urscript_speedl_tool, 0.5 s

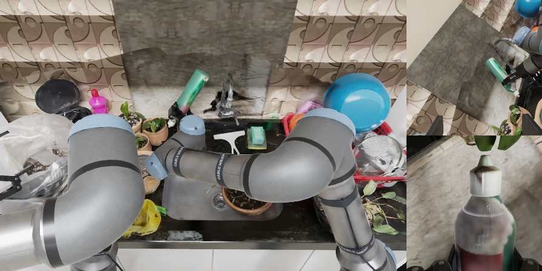R -88 733 874, -22 3 97, -78 -60 -16, 58. L -411 475 420, 56 11 82, 42 82 -39, 87. Camera 957, 0 72 70, 100 0 0

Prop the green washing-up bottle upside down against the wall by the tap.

speedl(in_tool([0.054, -0.068, 0.033, 0.20, -0.01, -0.74]), a=5) # right
rq_move(203) # right
speedl(in_tool([0.000, 0.000, 0.000, 0.00, 0.00, 0.00]), a=5) # left
rq_move(0) # left
